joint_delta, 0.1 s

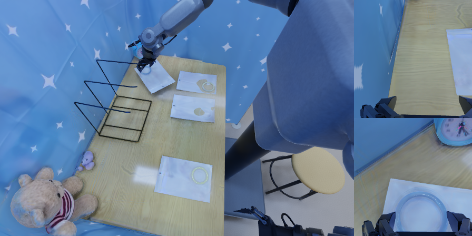R joints 12 41 -74 75 142 -2 56, 606 -403 52, 35 -29 -89, -65 -76 -1, 73. L joints 156 -67 -47 -127 -25 -15 -4, 87 330 103, 76 0 -65, 0 -100 0, 89. Camera 289 319 764, 8 -49 -87, -99 -16 0

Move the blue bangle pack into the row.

R513434464606411431427496
